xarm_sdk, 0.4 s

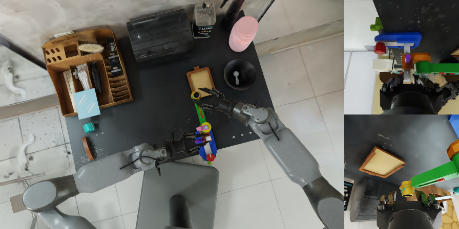R 646 32 114, 34 77 -54, -92 40 0, 55. L 465 -35 117, 36 -85 -39, 92 39 0, 28. Camera 421 114 1150, 12 1 -99, 14 -99 1
right.set_servo_cartesian([645.6, 31.6, 113.6, 179.6, 57.2, -114.0])
right.set_gripper_position(528)
left.set_servo_cartesian([465.3, -34.6, 117.2, -179.3, 67.1, 113.6])
left.set_gripper_position(263)

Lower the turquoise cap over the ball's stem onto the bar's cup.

right.set_servo_cartesian([635.9, -6.6, 135.4, 179.5, 57.2, -113.9])
right.set_gripper_position(527)
left.set_servo_cartesian([465.5, -34.9, 117.2, -179.4, 67.1, 113.5])
left.set_gripper_position(269)
